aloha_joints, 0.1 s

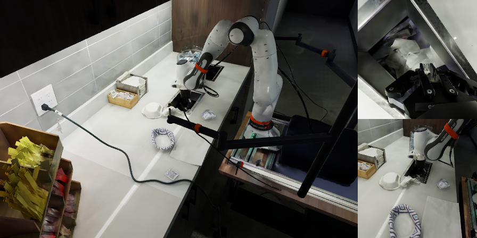R joints -3 18 -1 -135 -12 148 -47, 485 -51 -42, -10 -11 -99, -80 60 1, 23. Camera -102 1189 928, 37 -70 -62, -88 -48 2
[-0.052, 0.321, -0.022, -2.350, -0.210, 2.589, -0.824, 0.26]

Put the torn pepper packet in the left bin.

[-0.051, 0.376, -0.021, -2.297, -0.212, 2.608, -0.820, 0.00]
